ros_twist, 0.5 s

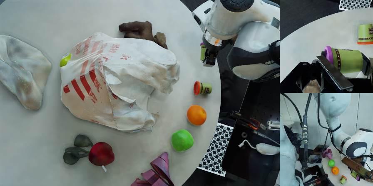R 388 -4 150, -6 1 -100, -25 97 2, 59. Camera 472 361 1045, 7 -16 -98, -91 -41 0

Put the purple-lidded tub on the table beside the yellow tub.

twist: {linear: {x: -0.008, y: -0.005, z: -0.118}, angular: {x: 0.01, y: 0.04, z: 0.12}}
gripper: {position: 0.019}
